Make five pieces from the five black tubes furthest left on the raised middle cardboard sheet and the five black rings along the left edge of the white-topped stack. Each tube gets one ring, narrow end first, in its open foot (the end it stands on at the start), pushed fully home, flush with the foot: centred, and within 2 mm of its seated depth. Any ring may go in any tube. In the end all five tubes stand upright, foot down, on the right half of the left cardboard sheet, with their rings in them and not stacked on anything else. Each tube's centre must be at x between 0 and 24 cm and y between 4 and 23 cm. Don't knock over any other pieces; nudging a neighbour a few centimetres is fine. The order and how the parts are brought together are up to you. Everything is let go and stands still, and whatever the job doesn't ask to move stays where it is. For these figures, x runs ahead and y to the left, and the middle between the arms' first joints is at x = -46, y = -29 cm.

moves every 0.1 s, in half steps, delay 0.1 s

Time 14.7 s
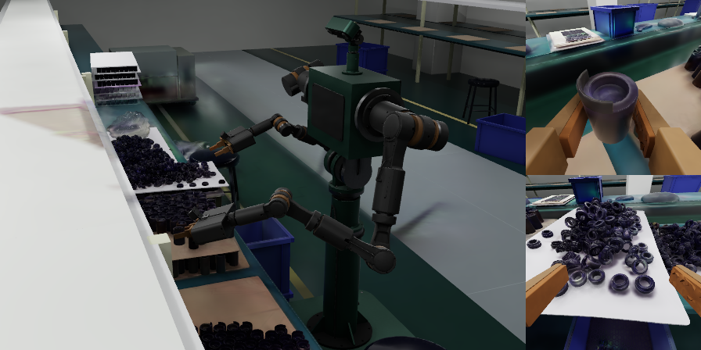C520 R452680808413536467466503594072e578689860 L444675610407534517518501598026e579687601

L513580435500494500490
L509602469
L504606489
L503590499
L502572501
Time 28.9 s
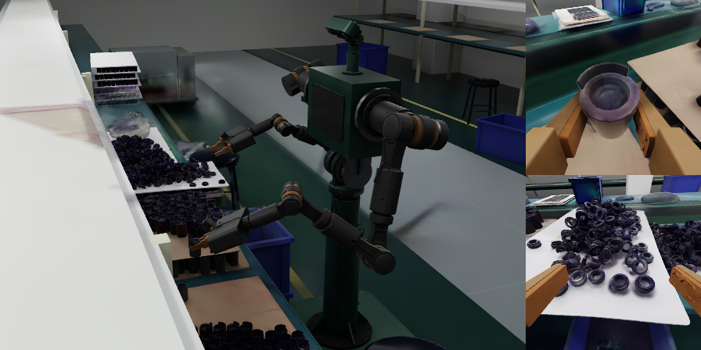C520 R452680808413536467466503594072e578689860 L455681603412546513515501599026e580692611

L503604491
L502586501
L504568501
L502546501
L502534501
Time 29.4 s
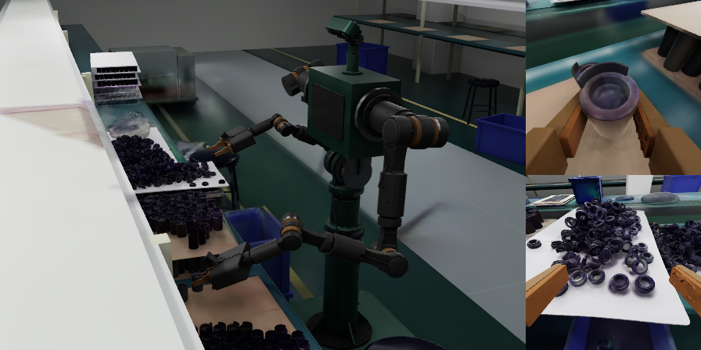C520 R452680808413536467466503594072e578689860 L455703601412547513515501599026e588696614

L499526502
L500522500
L502510501
hold
hold
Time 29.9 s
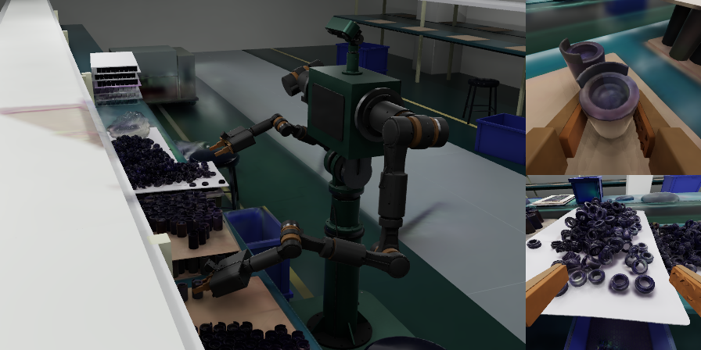C520 R452680808413536467466503594072e578689860 L455708601412546513515501599026e590696615

hold
L500502500500498500520
L500500500500498500520
L499500502500500500516
L500500500500500500505
hold
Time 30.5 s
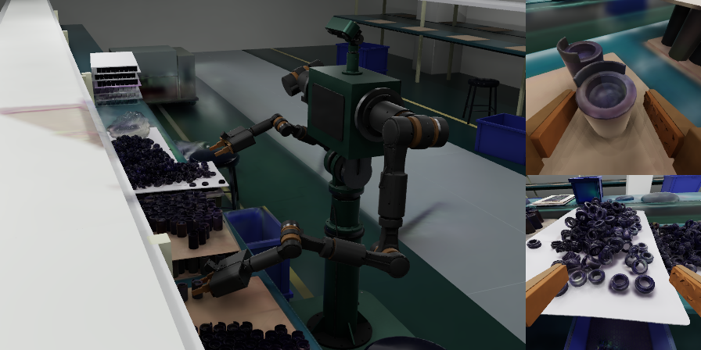C520 R452680808413536467466503594072e578689860 L455708601412546512514501599045e590697615

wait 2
L503488499
L507478498
L517448500
L524426498
L517428506499512502500
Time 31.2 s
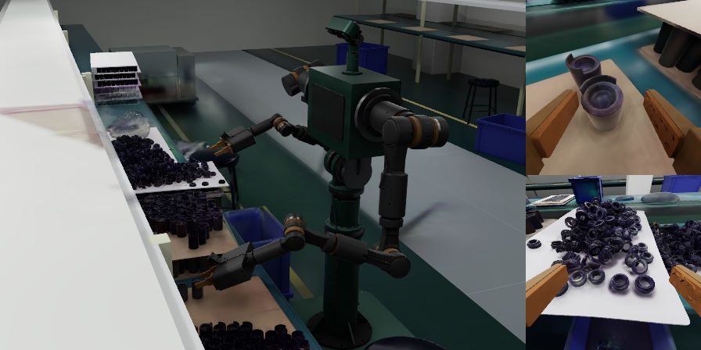C520 R452680808413536467466503594072e578689860 L458702602413547513515500599045e590695613

L507438517499526502500
L498448523498536499500
L491452524498544499500
L488454528499548502500
L487456531499548502500
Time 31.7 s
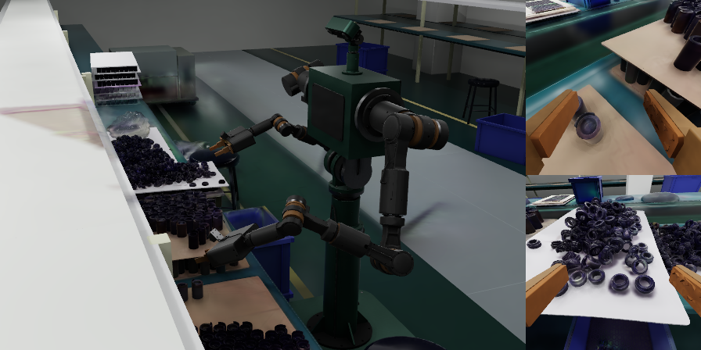C520 R452680808413536467466503594072e578689860 L459687608421546539544500590045e585685596

L486464533498546499500
L484468532499544502500
L483476536499542502500
L484482539500542500500
L482490544500546500500
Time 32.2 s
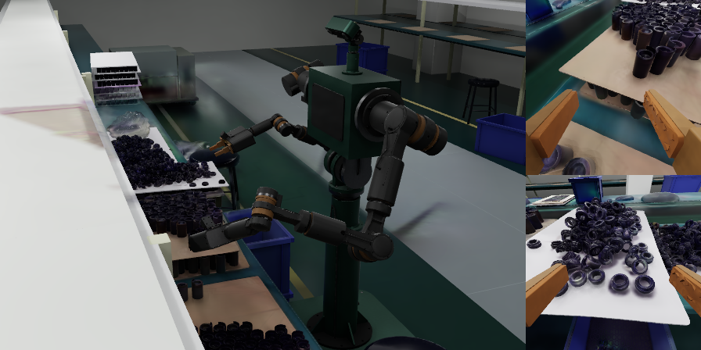C520 R452680808413536467466503594072e578689860 L456681618444548568578501563045e568668586

L480496548502548501500
L480498548502544501500
L479500546500540500500
L482500538500532500500
L487494531502524501500
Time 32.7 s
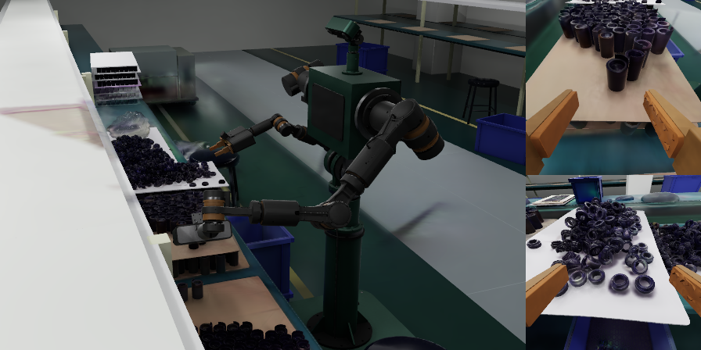C520 R452680808413536467466503594072e578689860 L453683629477548585596500527045e543649593

L491496520500516500500
L493494514500510500500
L495494507e476458519
L497494503
L497496501
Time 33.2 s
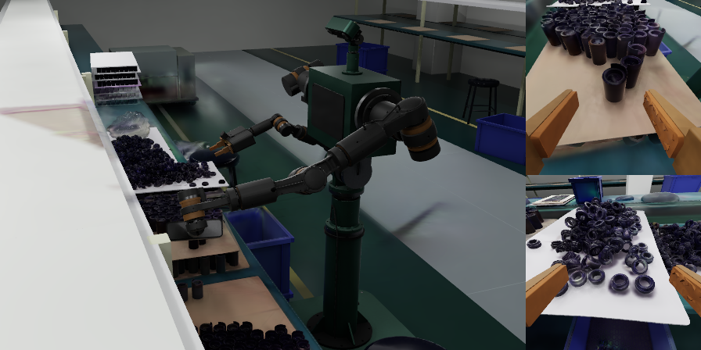C520 R452680808413536467466503594072e578689860 L451683633486548587599500516045e530631602

hold
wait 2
L499508508
L498516518
L496530535
L496540545e526588505
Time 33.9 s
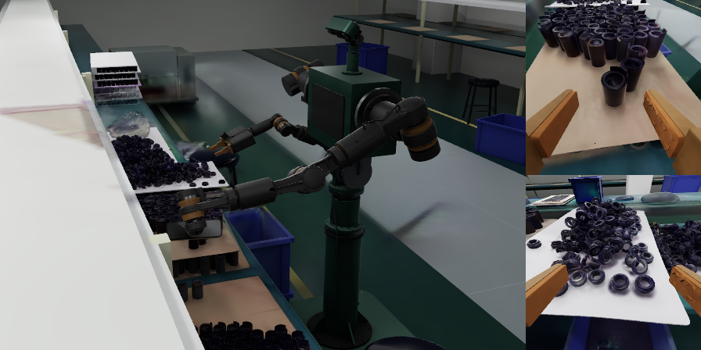C520 R452680808413536467466503594072e578689860 L451684636486547587599500516045e530633603

L498538542e528590504
L501538532e519558507
L499522525e511536504
L499514521e512530502
L498508510500498500460e509520499
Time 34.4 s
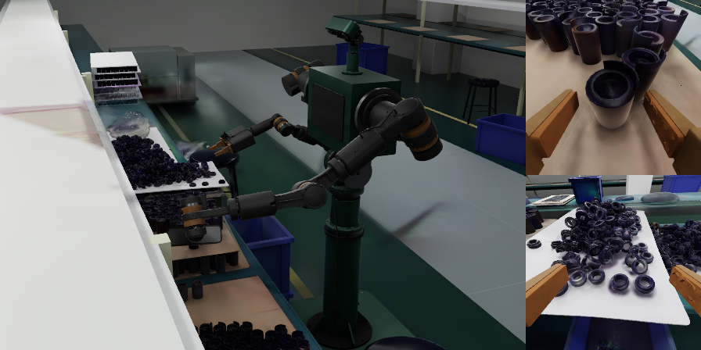C520 R452680808413536467466503594072e578689860 L450692644486548587599500515045e531644606

L499504502500498500460e508514496
L503504499500500500463
L500500500500500500473
L500500500500500500474
L501500498500500500474
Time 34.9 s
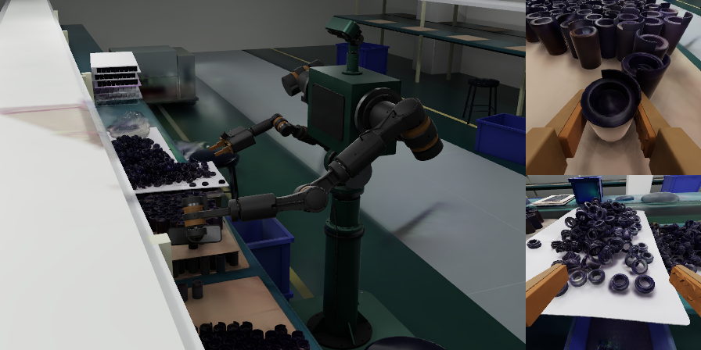C520 R452680808413536467466503594072e578689860 L450693646486547587599501516026e533646606

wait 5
L500488500
L500474500
L501444498
L501420496
L498422510
L496430524497498501490
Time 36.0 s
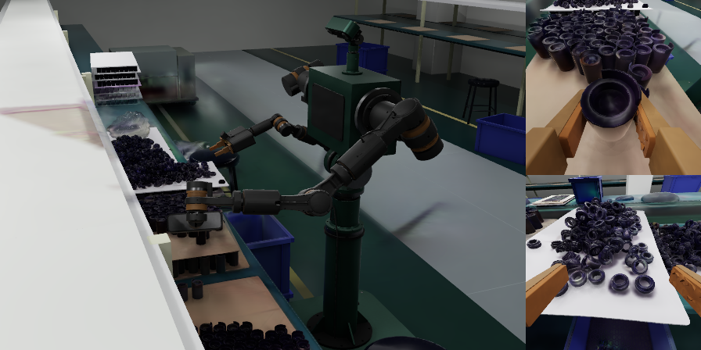C520 R452680808413536467466503594072e578689860 L450681646485547587599500517026e535648604

L493458561497490501490
L488482593496486501490
L491502618496484501490e514574554
L488500634496482501490e509570569
L488500640498482499490
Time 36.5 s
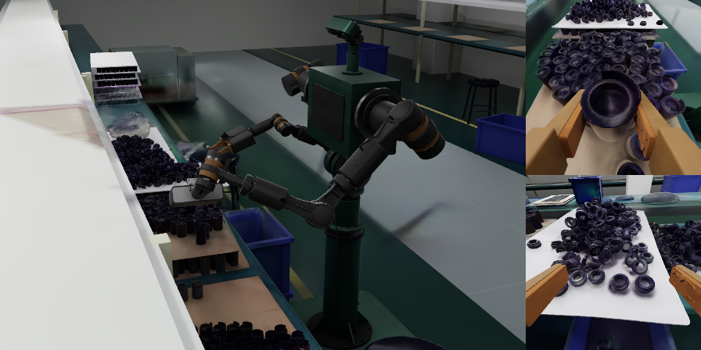C520 R452680808413536467466503594072e578689860 L446672667474550582596501529026e538659610

L486498639497482501490
L488498640496484501490
L487498642496484501490
L486496639496482501490
L490496641496482501490
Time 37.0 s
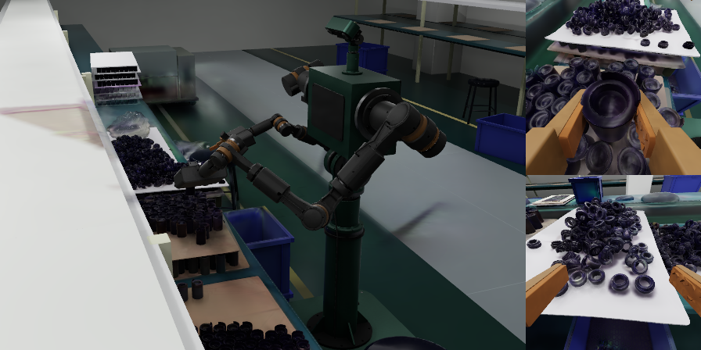C520 R452680808413536467466503594072e578689860 L441672703460554574589503546026e536668630

L489496643497484501490e492506612
L489496643497484501490e493498619
L488496640496482501490
L488494638496482501490
L489494624498486499490
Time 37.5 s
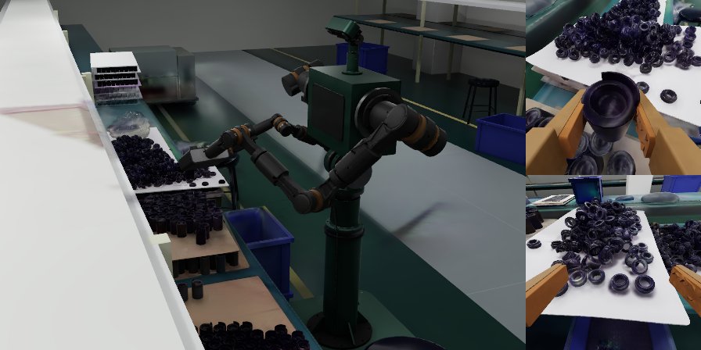C520 R452680808413536467466503594072e578689860 L437671738446556563578506562026e534668657

L491496607498488499490
L492512576497490501490
L497524556499494502490e518492557
L498530529e516500538
L502522513
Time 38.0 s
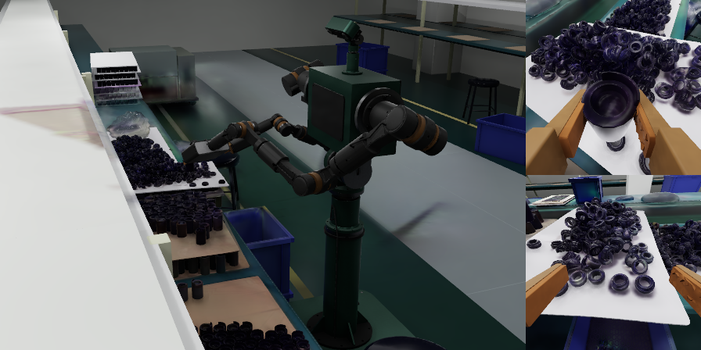C520 R452680808413536467466503594072e578689860 L434674760440557556572508569026e536662676

L499510502
hold
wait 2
L505508491
L510516484
L510524484
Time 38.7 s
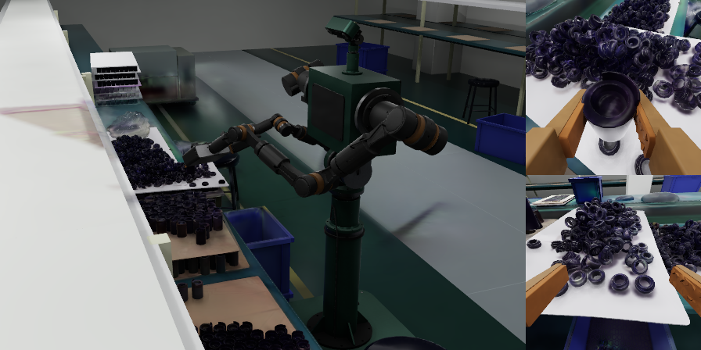C520 R452680808413536467466503594072e578689860 L435677760440556557572507569026e537664677

L509528486
L506528489e518518509
L502528494e518514515
L503524499
L501520498
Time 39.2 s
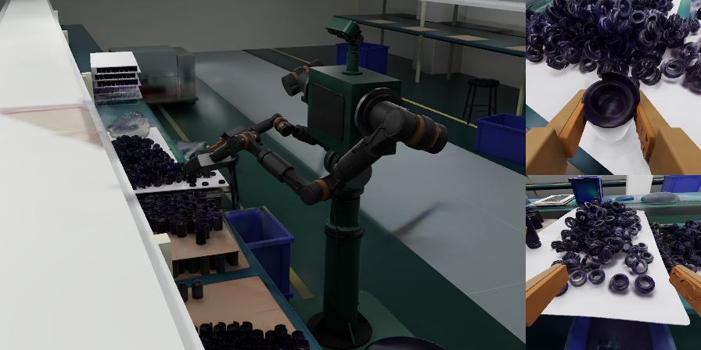C520 R452680808413536467466503594072e578689860 L436683757440556557572508569026e541669677

L501520498
L501520496
L501518496
L501516498e509504510
L501510498e507502511
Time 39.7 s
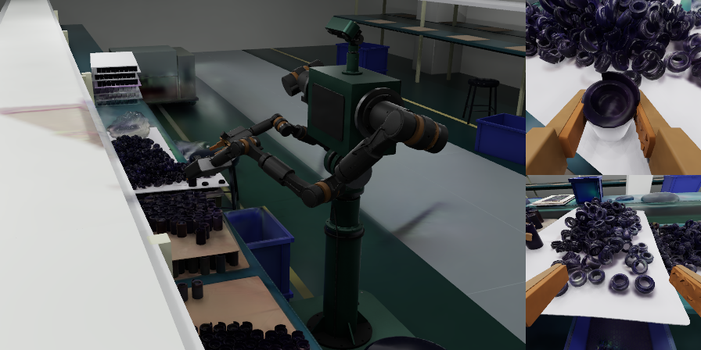C520 R452680808413536467466503594072e578689860 L436686757440555557572508569026e542671677

L502504501
L500492500
L499478502
L498466506
L497456508
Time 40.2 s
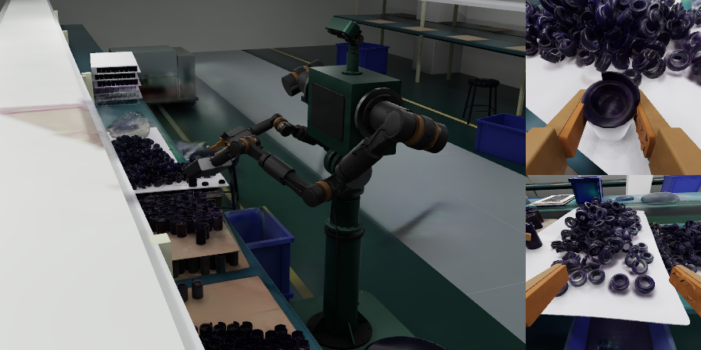C520 R452680808413536467466503594072e578689860 L436686757440557557572508569026e543670678

L491448514
L487446519
L488458515
L492472510
L496486505
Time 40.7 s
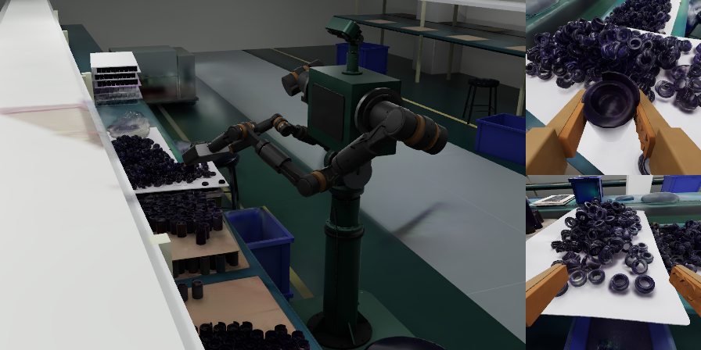C520 R452680808413536467466503594072e578689860 L434675760440556556572508569026e539664681

L499496502
hold
hold
L506498489
L511498476500498500490
L523496449502492501490
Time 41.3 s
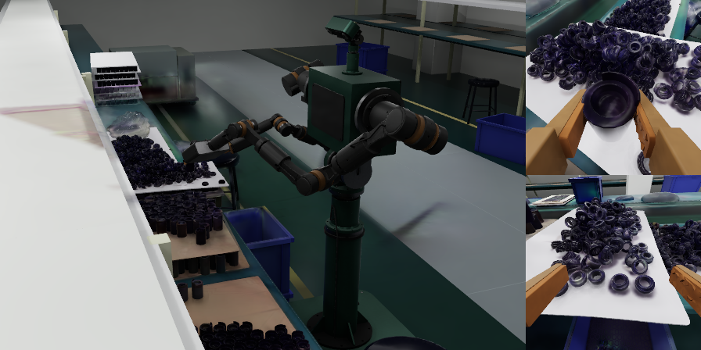C520 R452680808413536467466503594072e578689860 L434673759440556556572508569026e539664680

L535496426502490501490
L540502400502488501490
L539502380504484501490
L532506371504484501490
L526506369502484501490
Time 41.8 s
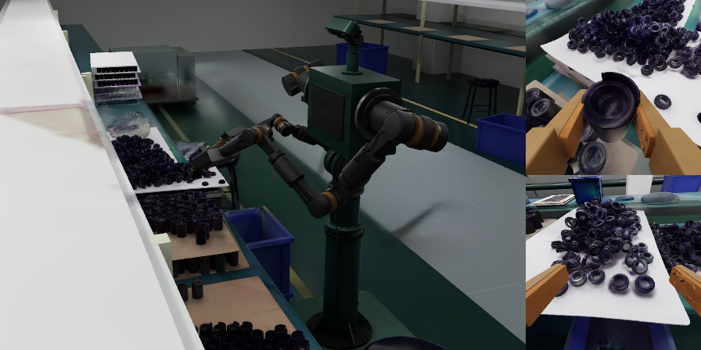C520 R452680808413536467466503594072e578689860 L443672734433554551564507577026e548679671

L523506366502484501490e541544457
L523506366504484501490e541540457
L523506366504482501490
L523506366501482503490
L523504366501484503490
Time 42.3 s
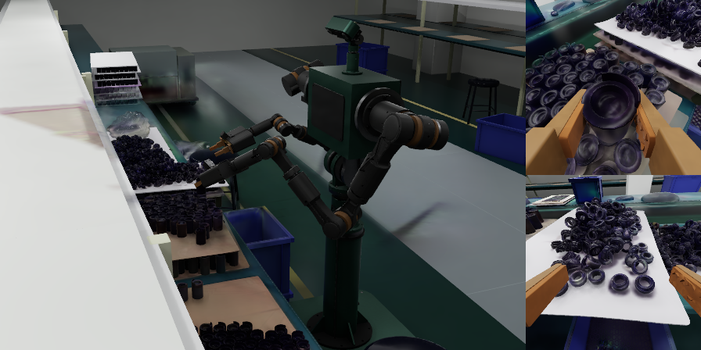C520 R452680808413536467466503594072e578689860 L449672699425552541551505586026e558689658

L523504366504484501490
L521504365504484501490
L521504365501484503490
L522504363501482503490
L524504364504482501490
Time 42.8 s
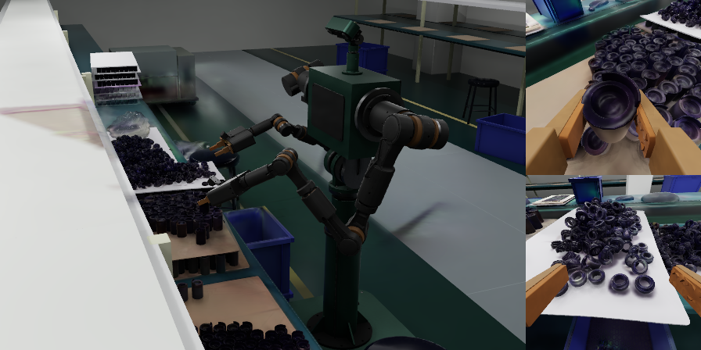C520 R452680808413536467466503594072e578689860 L455673663419549531537504593026e566695644

L524504364502484501490
L524504364501484503490
L524502364501482503490
L524502364502482501490
L521512376502484501490e540498438
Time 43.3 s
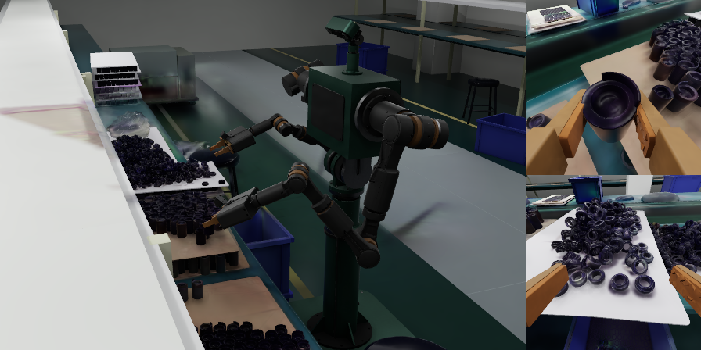C520 R452680808413536467466503594072e578689860 L461674628414548519523502597026e575696629

L519522383501484503490e544500448
L515556416502490501490
L511584446
L507598475
L506598489
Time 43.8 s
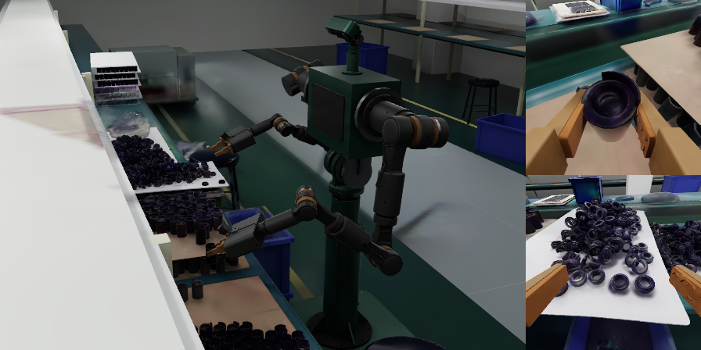C520 R452680808413536467466503594072e578689860 L465686606412546513515501599026e587698621

L504582501
L504564501
L502544501
L502532501
L500524500
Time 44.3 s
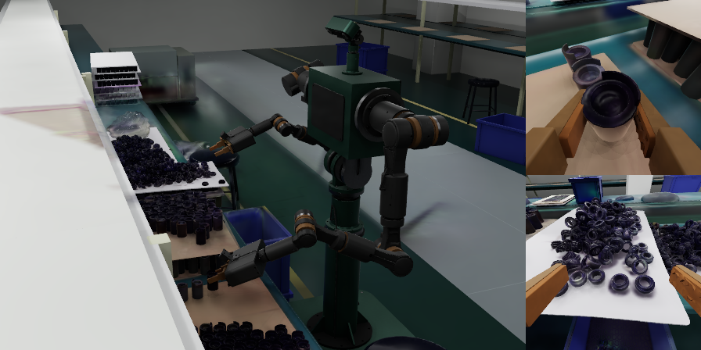C520 R452680808413536467466503594072e578689860 L465703605412546512514501599026e594700624

L500520500
L500512500
L502504501
hold
hold
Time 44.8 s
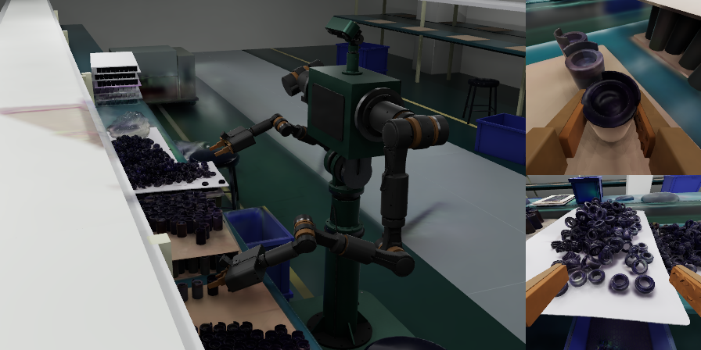C520 R452680808413536467466503594072e578689860 L465707605412547512514501599026e595700625

hold
hold
L500500500500498500520
L500500500500498500520
L500500500500500500516
L500500500500500500505
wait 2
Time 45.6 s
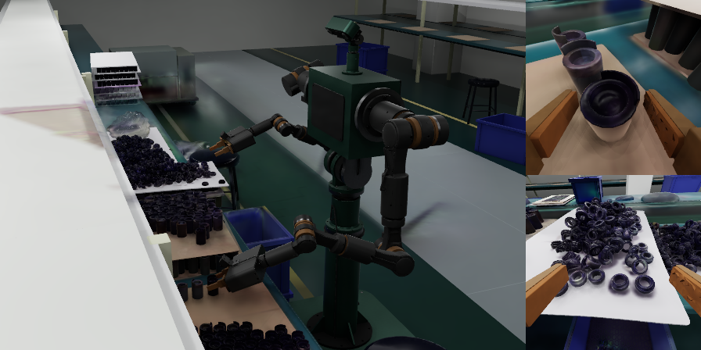C520 R452680808413536467466503594072e578689860 L465707605412547512514500599045e595700625

hold
L504488499
L507476498
L517446500
L525422501
L514424509499514502500
L503434522499528502500
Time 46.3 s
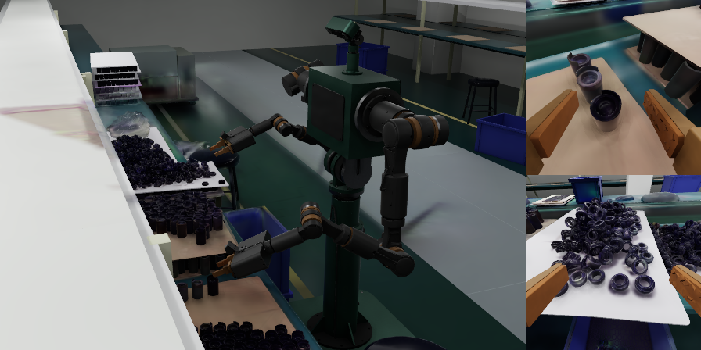C520 R452680808413536467466503594072e578689860 L469695606413547515516499599045e594699622

L493440531497540501500
L484444539497548501500
L481452542498548499500
L479460546498546499500
L479474552499548502500
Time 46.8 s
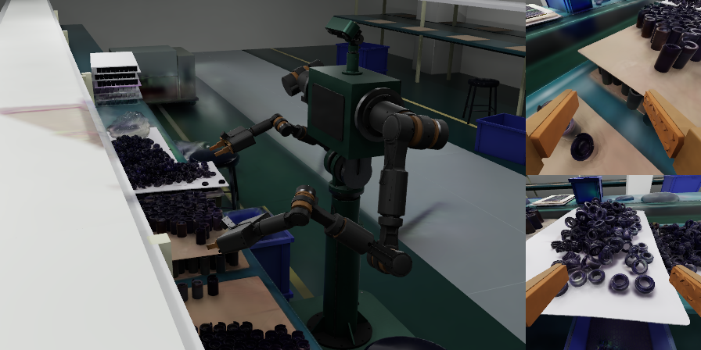C520 R452680808413536467466503594072e578689860 L467682617425547547553500585045e585687600

L478482556499548502500
L474496561500548500500
L471504568500552500500
L474504565500548500500
L474502559500542500500
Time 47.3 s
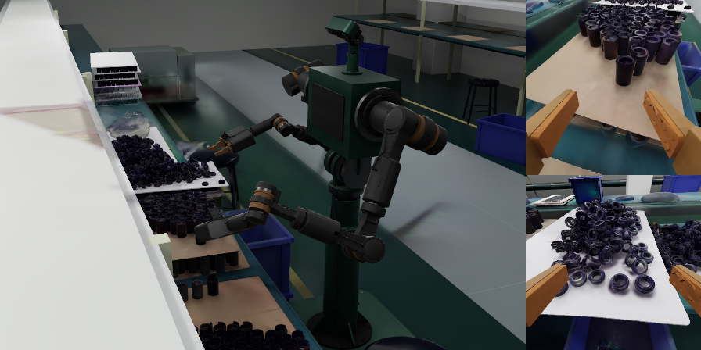C520 R452680808413536467466503594072e578689860 L461681633455548575586501551045e565674594

L480502548500532500500
L484500539500526500500
L489500524500518500500
L492498516500510500500
L497498508
